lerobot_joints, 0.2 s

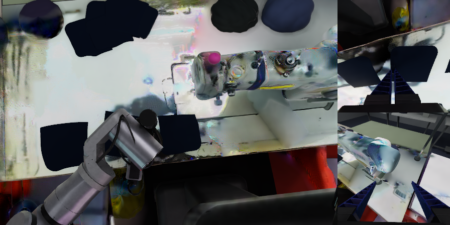R joints 63 -77 -37 -92 17 -50 -12, 260 -517 221, 73 39 -56, 50 -87 4, 103. L joints -6 51 -29 -131 40 93 -127, 213 233 22, -1 0 -100, 23 97 0, 8. Camera 169 186 841, 14 -6 -99, -11 -99 4
{"right_j1.pos": 63.0, "right_j2.pos": -77.1, "right_j3.pos": -36.5, "right_j4.pos": -91.5, "right_j5.pos": 17.3, "right_j6.pos": -50.0, "right_j7.pos": -12.0, "right_grip.pos": 100, "left_j1.pos": -6.3, "left_j2.pos": 51.1, "left_j3.pos": -28.8, "left_j4.pos": -131.3, "left_j5.pos": 39.7, "left_j6.pos": 93.0, "left_j7.pos": -127.1, "left_grip.pos": 8}

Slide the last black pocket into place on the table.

{"right_j1.pos": 63.0, "right_j2.pos": -77.1, "right_j3.pos": -36.5, "right_j4.pos": -91.5, "right_j5.pos": 17.3, "right_j6.pos": -50.0, "right_j7.pos": -12.0, "right_grip.pos": 100, "left_j1.pos": -7.0, "left_j2.pos": 50.8, "left_j3.pos": -29.1, "left_j4.pos": -130.6, "left_j5.pos": 39.6, "left_j6.pos": 93.0, "left_j7.pos": -131.4, "left_grip.pos": 0}
